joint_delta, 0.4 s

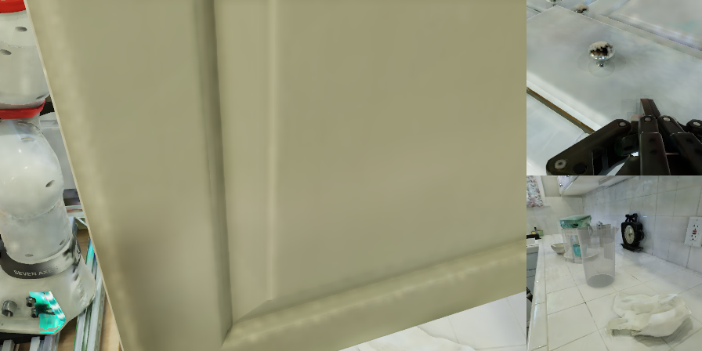R joints 26 18 18 -159 -87 131 120, 286 123 -93, 47 -49 -74, 1 83 -55, 0. Camera 285 -753 829, 10 75 -65, 99 -14 0

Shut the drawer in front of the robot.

R513540489538445465544501
